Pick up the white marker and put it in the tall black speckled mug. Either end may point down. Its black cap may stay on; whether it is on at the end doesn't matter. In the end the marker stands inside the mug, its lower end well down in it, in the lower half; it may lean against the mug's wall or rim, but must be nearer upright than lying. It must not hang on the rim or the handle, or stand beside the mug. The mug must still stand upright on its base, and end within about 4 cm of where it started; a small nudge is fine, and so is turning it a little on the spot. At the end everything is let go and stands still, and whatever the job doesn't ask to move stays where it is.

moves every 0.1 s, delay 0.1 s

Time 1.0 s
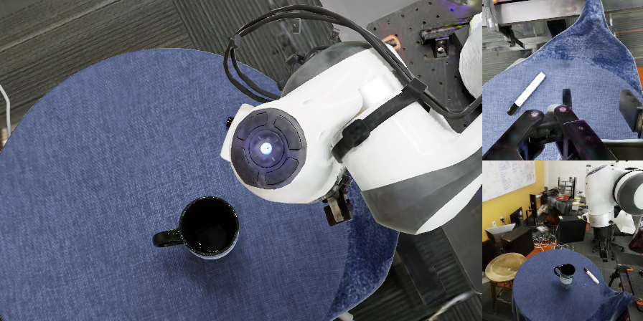C577 R527743305528595514530505405049e598621351

R479526518497508495500
R477527518497509494500
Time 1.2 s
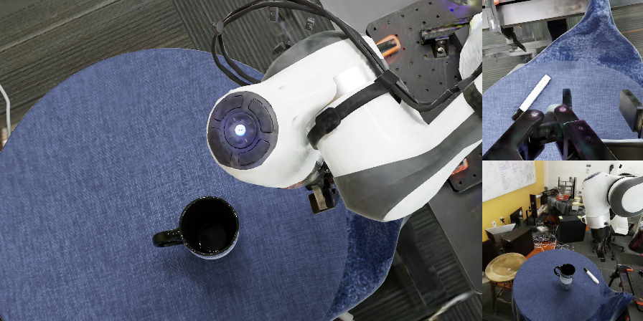C577 R525747308531594512527504404049e594621350

R474529519497510494500
R478523514497508495500
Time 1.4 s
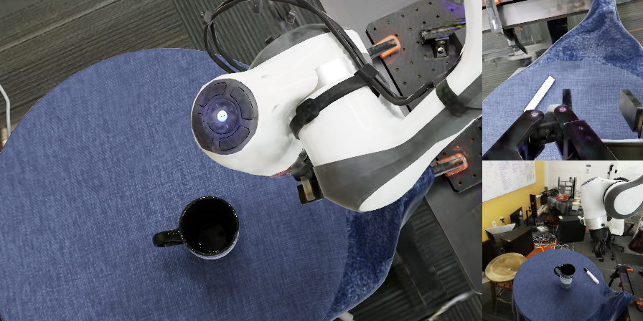C577 R523751312534594511522503402049e590621349

R477526514497508494500
R476528514497509494500
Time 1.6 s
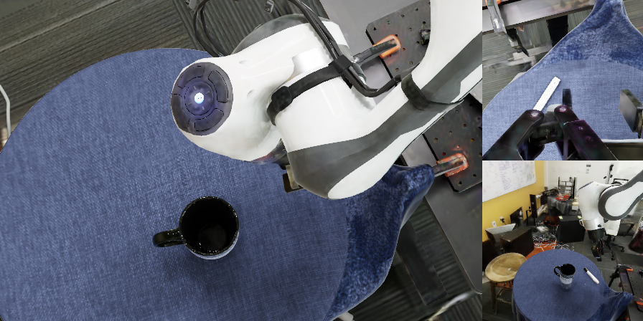C577 R520755315536593509518502402049e585622348

R473532516497510494500
R477525513497508495500
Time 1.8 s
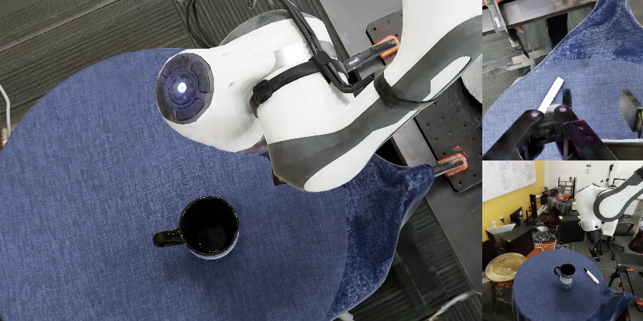C577 R518759318539592507513502401049e580624347

R476528514497508495500
R475530514497509494500
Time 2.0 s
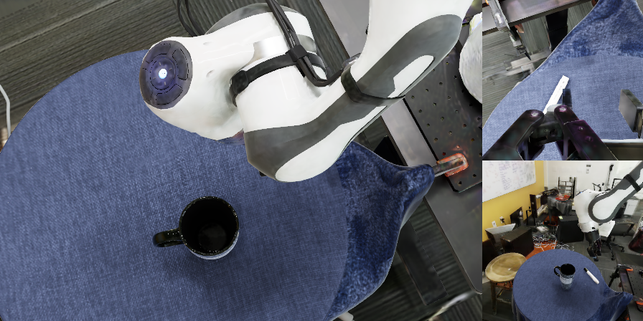C577 R516763321542591505509501400049e575625346

R473534516497511494500
R477527512497509495500
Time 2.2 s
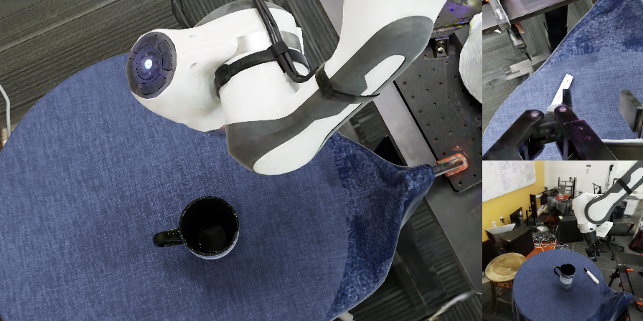C577 R514766323544590503506501400049e571627346

R476531514497509495500
R476533514497510495500
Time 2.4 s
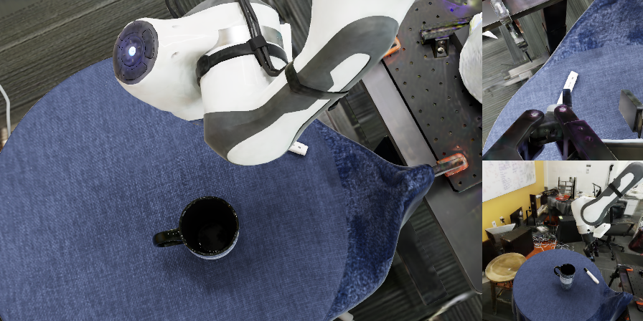C577 R511771326547588500500500400049e564630345

R474536516497511494500
R477529512498509495500
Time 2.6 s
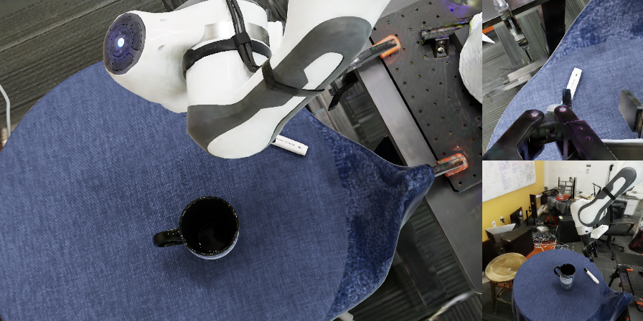C577 R509775328549587498496500400049e561632345

R477533513498509495500
R477535512497510494500
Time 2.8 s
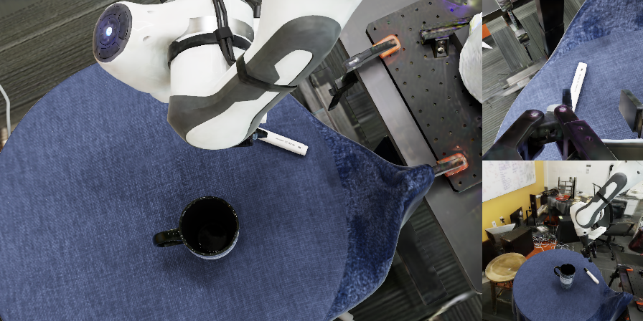C577 R506781332551586495490500400049e554636345

R476539514497512493500
R480531511497510494500
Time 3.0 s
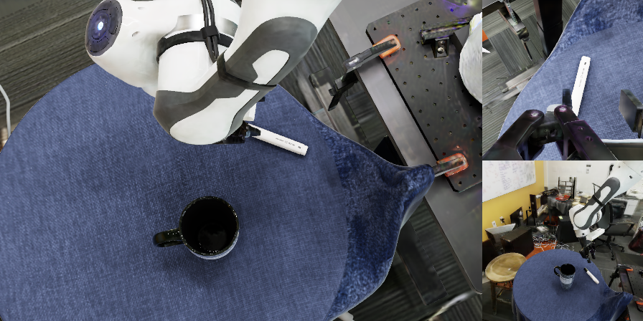C577 R504786333553585492485500401049e549640346

R481531511497510494500
R484528508497510493500
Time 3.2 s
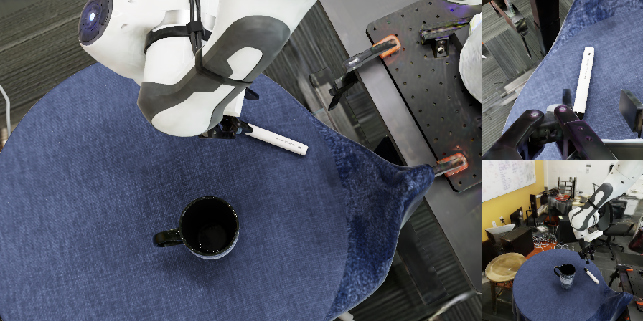C577 R502791336554583489480500402049e544644346

R485525506497509493500
R486523505497509494500
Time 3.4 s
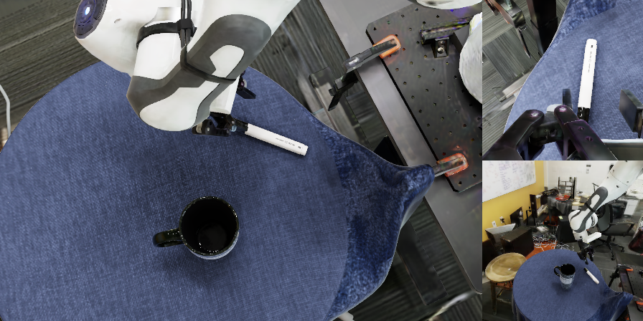C577 R501795337556582486475500403049e540648347

R487519504498508494500
R489515503498507495500
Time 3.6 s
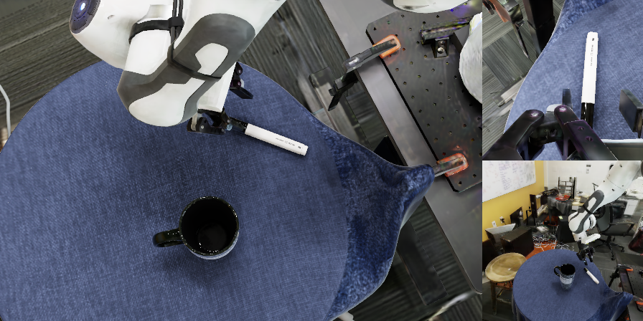C577 R500798338557581484473500404049e538651348

R490511501498506496500
R491509500498506496500
